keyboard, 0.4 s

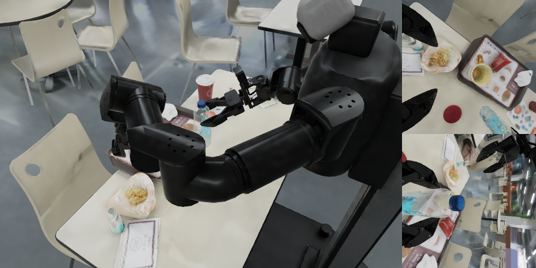R -3 765 894, -90 39 -19, -21 0 98, 62. L -191 746 687, -2 94 34, 100 -1 7, 92. Camera 967, 0 69 73, 100 0 0

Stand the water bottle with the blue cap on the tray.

R> a97 f14 w45 e11 x41
